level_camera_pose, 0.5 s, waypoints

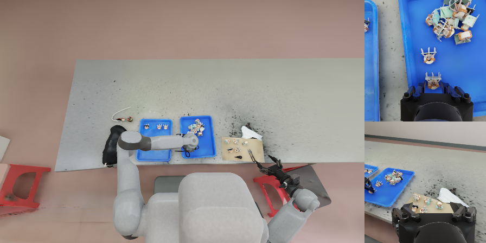R 483 1100 240, -31 57 76, 93 1 37, 89. L 56 1315 364, 1 99 17, 100 0 -8, 39. Camera 1336, 0 92 40, 100 0 0
R621775310469557576593501537089 L514829341501599517600500492039

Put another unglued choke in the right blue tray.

L508816343501598518600500493040
